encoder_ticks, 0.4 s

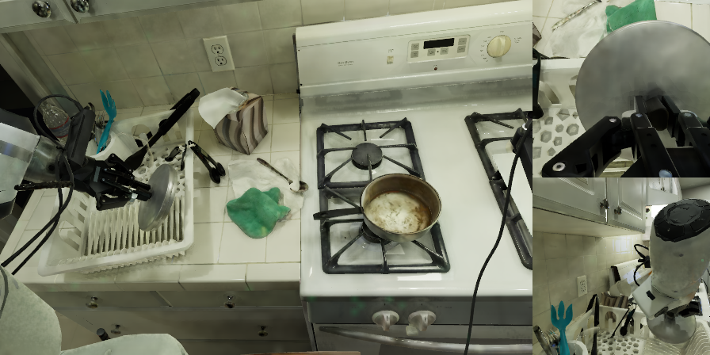R joints 12 6 21 -136 -45 112 -32, 421 104 164, 10 -68 -73, -99 -12 -3, 22. Camera -49 -270 772, 62 13 -78, 2 -99 -15
2189,2119,2285,503,1533,3327,1681,22

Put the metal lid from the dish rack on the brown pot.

2102,1875,2088,369,1923,3552,1231,0
